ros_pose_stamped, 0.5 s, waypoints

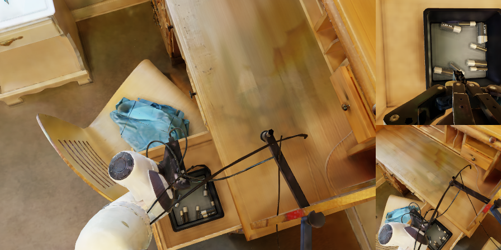R 442 -49 -10, -10 -29 -95, -99 0 11, 0. Camera 290 -54 1265, 24 -7 -97, -28 -96 0
pose: {position: {x: 0.4415, y: -0.0490, z: -0.0100}, orientation: {x: 0.705, y: -0.692, z: 0.066, w: 0.141}}
gripper: {position: 0.0002}

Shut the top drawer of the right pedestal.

pose: {position: {x: 0.3077, y: 0.0726, z: 0.0017}, orientation: {x: 0.694, y: -0.696, z: 0.147, w: 0.114}}
gripper: {position: 0.0000}
